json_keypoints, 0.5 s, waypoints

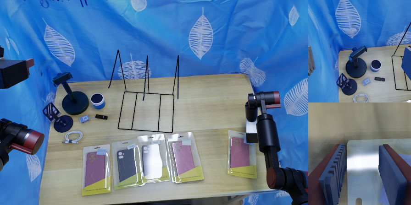R 497 -444 15, -4 -34 -94, -99 15 -1, 25. L 465 373 516, 79 0 -61, 0 -100 0, 70. Camera 62 -16 1005, 51 2 -86, 4 -100 0
{"right": {"points": [502.1, -404.0, 127.5, 519.5, -447.6, 14.7, 474.8, -441.0, 14.3]}, "left": {"points": [370.4, 373.0, 589.7, 465.2, 328.0, 516.1, 465.4, 418.0, 516.4]}}

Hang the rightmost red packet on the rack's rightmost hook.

{"right": {"points": [500.0, -403.3, 155.1, 504.2, -445.3, 42.4, 484.4, -442.4, 42.3]}, "left": {"points": [370.4, 372.7, 589.6, 465.1, 327.6, 516.1, 465.5, 417.6, 516.4]}}
